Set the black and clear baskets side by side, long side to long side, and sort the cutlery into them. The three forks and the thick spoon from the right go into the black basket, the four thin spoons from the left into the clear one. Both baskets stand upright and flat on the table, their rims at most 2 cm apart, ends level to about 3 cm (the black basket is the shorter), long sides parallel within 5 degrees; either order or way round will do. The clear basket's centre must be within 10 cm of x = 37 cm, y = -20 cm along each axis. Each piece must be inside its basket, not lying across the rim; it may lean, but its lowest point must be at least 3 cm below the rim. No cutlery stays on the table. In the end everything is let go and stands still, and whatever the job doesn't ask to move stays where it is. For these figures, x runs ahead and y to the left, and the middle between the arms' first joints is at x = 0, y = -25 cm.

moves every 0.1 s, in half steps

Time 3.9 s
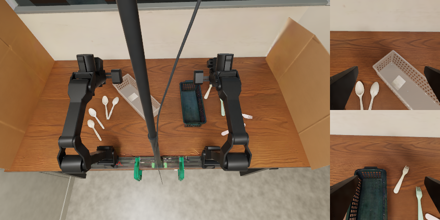C561 R553654386500564577600499501087 L428650385502561579600497500086

L502506501497498497500
L507526504487494489500
L516552509475490479500
L522574511464482474500
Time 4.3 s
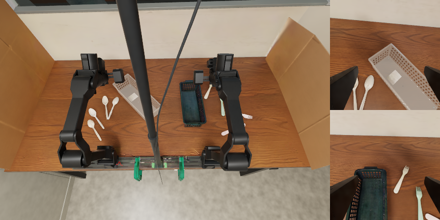C561 R553654386500564577600499501087 L430657386504570571599488506086

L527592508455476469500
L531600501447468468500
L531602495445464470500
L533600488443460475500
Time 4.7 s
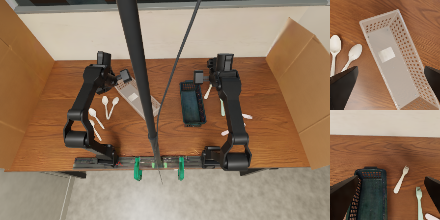C561 R553654386500564577600499501087 L436677386508590543591476535086

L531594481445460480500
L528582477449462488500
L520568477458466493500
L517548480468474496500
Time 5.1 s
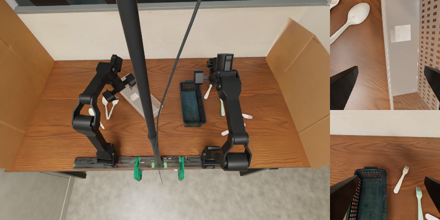C561 R553654386500564577600499501087 L441693382507599514576485563086

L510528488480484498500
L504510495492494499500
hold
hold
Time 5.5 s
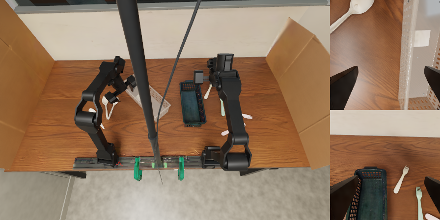C561 R553654386500564577600499501087 L442696381507599508573489567086

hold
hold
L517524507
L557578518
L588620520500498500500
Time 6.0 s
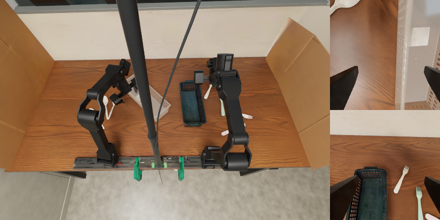C561 R553654386500564577600499501087 L449705383508599508573489567086

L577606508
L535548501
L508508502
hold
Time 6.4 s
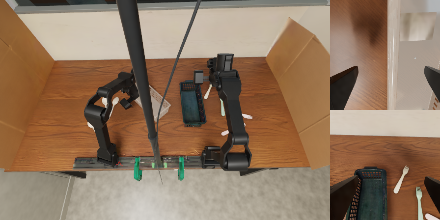C561 R553654386500564577600499501087 L456715383508599508573489568086

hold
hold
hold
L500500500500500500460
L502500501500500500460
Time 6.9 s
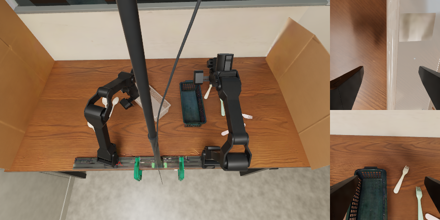C561 R553654386500564577600499501087 L456715383508599508573489568061

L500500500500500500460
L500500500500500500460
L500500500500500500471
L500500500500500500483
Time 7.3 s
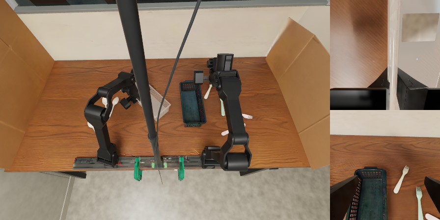C561 R553654386500564577600499501087 L456715383508599508573489568001

hold
hold
hold
L500488500
L500476500
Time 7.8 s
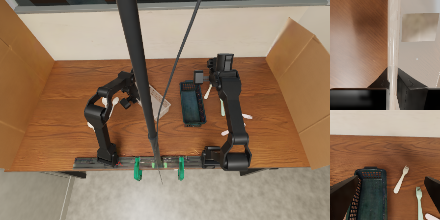C561 R553654386500564577600499501087 L456714383507599508573489568001

L500468500
L500468500
L500478500
L500490500
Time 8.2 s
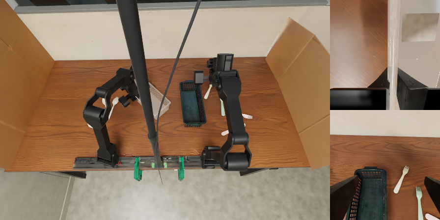C561 R553654386500564577600499501087 L456709383508599508573489568001

hold
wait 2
L507498498500508500499
L529498488500528500499
L552500477500552500499
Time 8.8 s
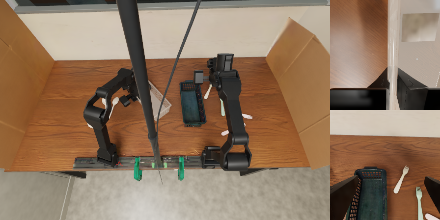C561 R553654386500564577600499501087 L459709382508599507581489558001

L563500468499564502499
L556500470501560503499
L536500478502540501499
L516502490500516500499
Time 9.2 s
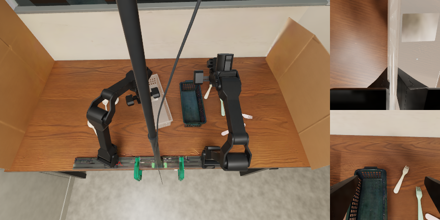C561 R553654386500564577600499501087 L469709377509599504596490527001

L503500497
hold
hold
hold
R499512502494500500500
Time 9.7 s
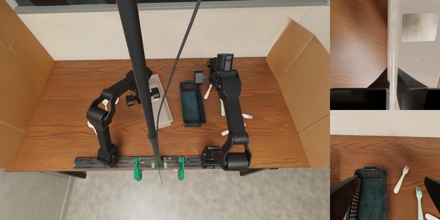C561 R553654386500565576600499501087 L469709377509599504596490527001

R500544506479498500500
R501582509460496502500
R502614507442494503500
R501630496433494506500
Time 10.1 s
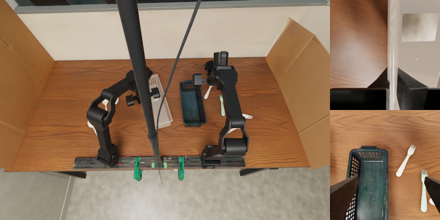C561 R553672386497585553600501504087 L469709377509599504596490527001

R499632483428494509500
R498622472429494511500
R500600468436496511500
R499574470449498509500
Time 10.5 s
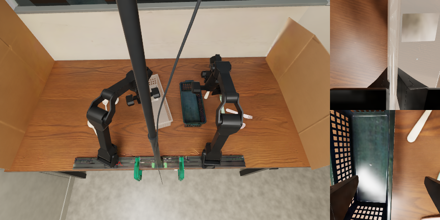C561 R553694381489599509599510504087 L469708377509599504596490527001

R498542480470498507500
R499516491489498503500
hold
hold
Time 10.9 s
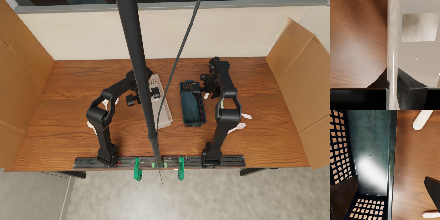C561 R553698379487599499599513504087 L469708377509599504596490527001

hold
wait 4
R499512504
R494542506
R490574505
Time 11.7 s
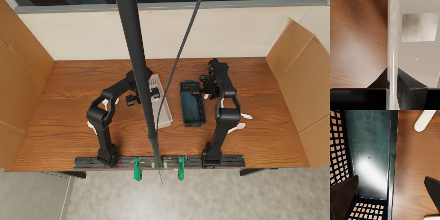C561 R553703379487599500599513504087 L469708377509599504596490527001

R487590502
R488584498
R490558497
R494526498
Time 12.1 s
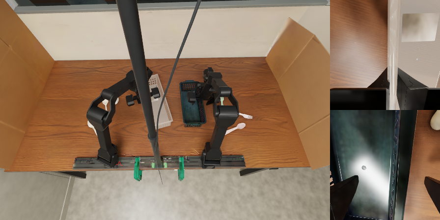C561 R550717379487599499599513504087 L469708377509599504596490527001

R500506500
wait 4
L499504502
L499508502
L500512500
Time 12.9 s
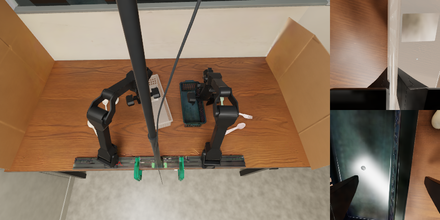C561 R550718379487599499599513504087 L469709377509599504596490527001

L500512500
L500512500
L500510500
L501512498
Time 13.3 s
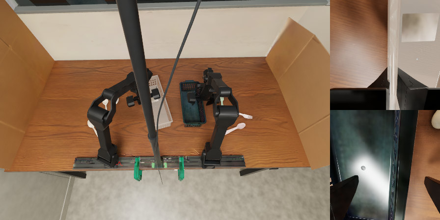C561 R550718379487599499599513504087 L469711377509599504596490527001

L500510500
L500512500
L500510500
L501512498
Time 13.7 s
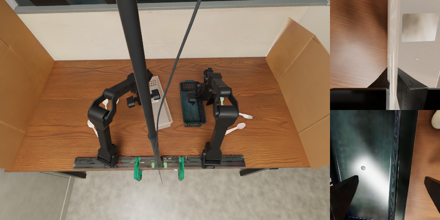C561 R550718379487599499599513504087 L469713377509599504596490527001

L500510500
L500508500
L500506500
hold
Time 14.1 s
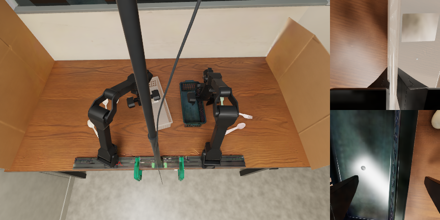C561 R550718379487599499599513504087 L469714377509599504596490527001

hold
hold
hold
R500498500500500500460 L500500500500500500531
R498500499500500500460 L500500500500500500531
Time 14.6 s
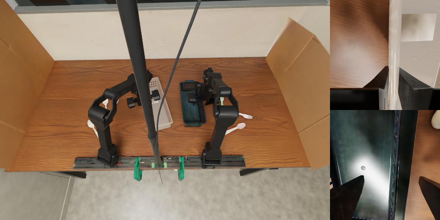C561 R550717379487599499599513504061 L469715377509599504596490527018

R499500502500500500460 L500500500500500500524
R500500500500500500460
R500500500500500500472
R501500498500500500485
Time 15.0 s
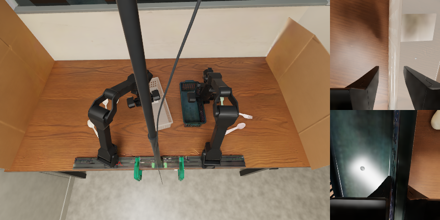C561 R550717379488599500599512504001 L469715377509599504596490527032

hold
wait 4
L500498500
L500496500
L500486500
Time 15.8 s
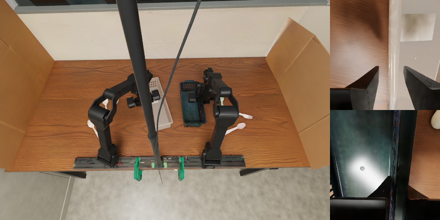C561 R550717379488599500599512504001 L469714377509599504596490527032

L498478499
L499484497
L498484499
L496482499
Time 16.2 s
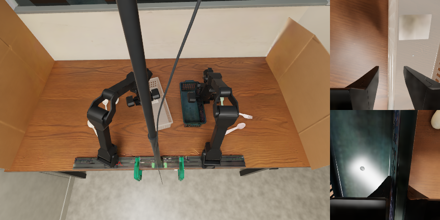C561 R550717379488599500599512504001 L469710377509599504596490527032

L497482501
L496486499
L494486498
L496484501
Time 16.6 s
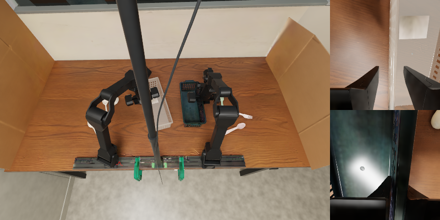C561 R550717379488599500599512504001 L468707376509599504596490528032

L496490499
R498492499 L494484498
R498478499 L492478499
R500472500 L487474500
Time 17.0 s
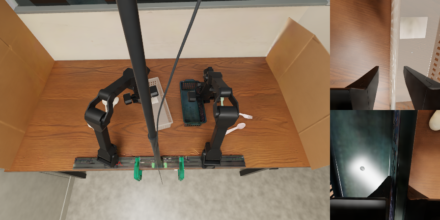C561 R550715379488599500599512504001 L466704376509599504596490528032

R502470501 L485474500
R501474503 L488478498
R499484502 L494488500
R500494500 L498498499
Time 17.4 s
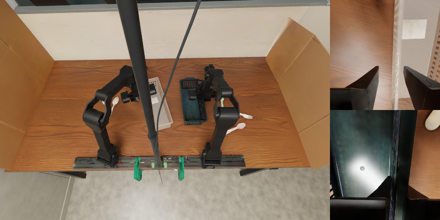C561 R550711379488599500599512504001 L464700377509599504596490528032

hold
hold
hold
hold
L496500501500502500500
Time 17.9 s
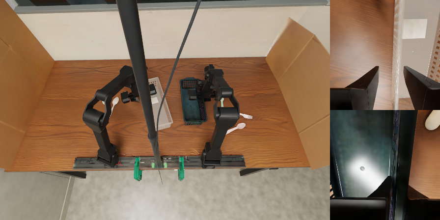C561 R550711379488599500599512504001 L464700376509599504596490527032

L483502507500506500500
L466502514501510503500
L450504520503514505500
L435506521503518505500
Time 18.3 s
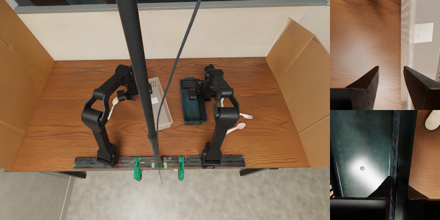C561 R550711379488599500599512504001 L457701379509600504598491520032

L422506521502522507500
L414508521502524507500
L409508517502526507500
L404508511499526508500
